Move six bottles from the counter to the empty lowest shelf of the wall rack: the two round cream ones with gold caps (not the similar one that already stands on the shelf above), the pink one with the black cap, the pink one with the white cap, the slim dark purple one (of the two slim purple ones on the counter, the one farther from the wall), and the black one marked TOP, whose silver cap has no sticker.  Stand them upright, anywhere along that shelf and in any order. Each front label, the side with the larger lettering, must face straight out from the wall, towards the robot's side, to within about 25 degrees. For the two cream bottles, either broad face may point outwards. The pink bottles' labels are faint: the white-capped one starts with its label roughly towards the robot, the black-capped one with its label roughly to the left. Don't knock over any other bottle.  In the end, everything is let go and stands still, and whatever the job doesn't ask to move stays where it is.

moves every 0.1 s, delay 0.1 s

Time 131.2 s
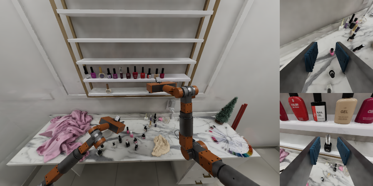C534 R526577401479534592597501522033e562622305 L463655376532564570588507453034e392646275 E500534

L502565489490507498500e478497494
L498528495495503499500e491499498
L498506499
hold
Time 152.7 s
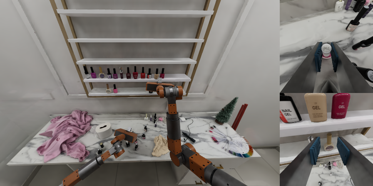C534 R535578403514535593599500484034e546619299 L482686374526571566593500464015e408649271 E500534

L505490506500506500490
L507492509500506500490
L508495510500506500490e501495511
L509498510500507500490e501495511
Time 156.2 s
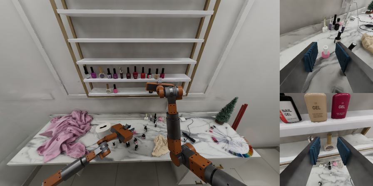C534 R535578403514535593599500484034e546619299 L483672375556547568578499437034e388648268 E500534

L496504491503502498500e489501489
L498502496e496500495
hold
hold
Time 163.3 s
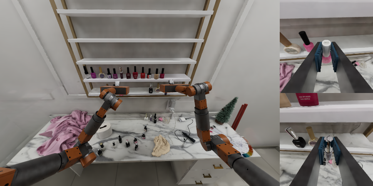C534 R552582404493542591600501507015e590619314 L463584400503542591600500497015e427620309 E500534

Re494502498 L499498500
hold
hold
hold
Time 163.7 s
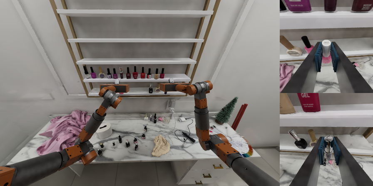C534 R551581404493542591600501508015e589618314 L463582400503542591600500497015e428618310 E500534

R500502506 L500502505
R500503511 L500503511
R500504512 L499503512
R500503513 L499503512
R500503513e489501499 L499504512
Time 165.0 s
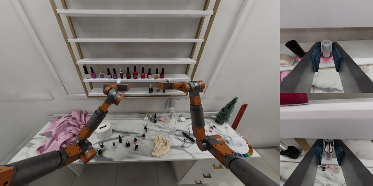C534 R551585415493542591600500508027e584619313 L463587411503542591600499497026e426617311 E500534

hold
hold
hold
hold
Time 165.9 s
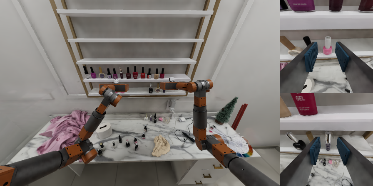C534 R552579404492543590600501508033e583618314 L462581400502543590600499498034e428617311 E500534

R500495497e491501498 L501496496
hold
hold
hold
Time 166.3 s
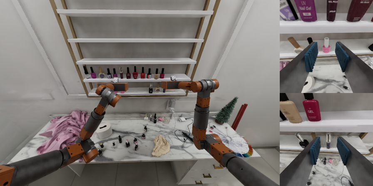C534 R552576400492542590600501508033e581617314 L463577396502542591600499498034e430616312 E500534

hold
hold
hold
hold
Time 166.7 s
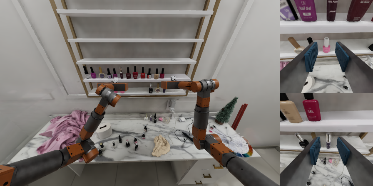C534 R552576400492542590600501508033e581617314 L463577396502542591600499498034e430616312 E500534

hold
hold
hold
hold
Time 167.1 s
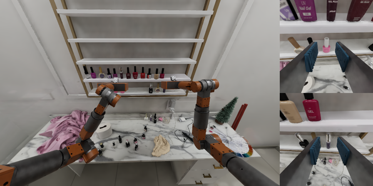C534 R552576400492542590600501508033e581617314 L463577396502542591600499498034e430616312 E500534

hold
hold
hold
hold
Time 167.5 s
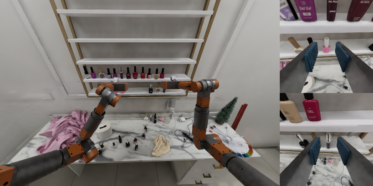C534 R552576400492542590600501508033e581617314 L463577396502542591600499498034e430616312 E500534

done
